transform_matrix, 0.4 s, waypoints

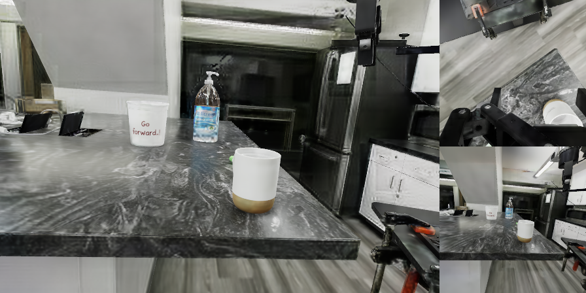R 341 -6 288, -14 -4 -99, 32 94 -8, 84. Camera 478 532 225, 22 -95 -21, -97 -24 7
matrix: -0.938 0.317 -0.142 0.341 0.326 0.945 -0.039 -0.006 0.122 -0.082 -0.989 0.288; gripper: 0.084

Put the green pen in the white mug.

matrix: -0.788 0.616 -0.002 0.478 0.612 0.784 -0.105 -0.120 -0.063 -0.084 -0.994 0.214
